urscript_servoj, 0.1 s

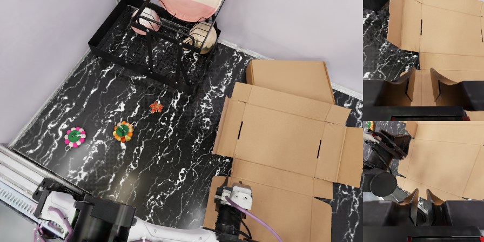R joints -44 65 51 -83 -53 -68, 168 -307 155, 51 62 -60, 47 -78 -40, 18. L joints -76 135 102 -44 -75 -84, 271 -116 75, 95 19 -25, 22 -97 12, 33. Camera 146 -20 750, 31 17 -94, 45 -89 -1
servoj([-0.7742, 1.1283, 0.8836, -1.4498, -0.9201, -1.1815]) # right
rq_move(203) # right
servoj([-1.3215, 2.3563, 1.7845, -0.7766, -1.3081, -1.4607]) # left
rq_move(157) # left

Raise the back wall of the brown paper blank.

servoj([-0.7798, 1.1257, 0.8884, -1.4939, -0.9536, -1.1872]) # right
rq_move(201) # right
servoj([-1.3048, 2.3616, 1.7280, -0.7053, -1.3417, -1.4200]) # left
rq_move(160) # left
